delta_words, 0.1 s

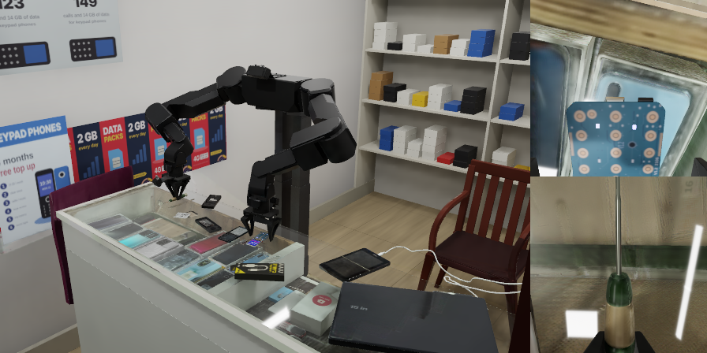R -345 757 1845, 0 100 0, -77 0 64, 14. L -13 760 1516, 0 100 1, 87 0 -49, 74. Base. Camera 772, 0 34 94, 100 0 0

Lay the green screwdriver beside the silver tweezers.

R left 1 near 1 tipaway 0 close 14 L down 3 away 2 tipaway 0 open 1
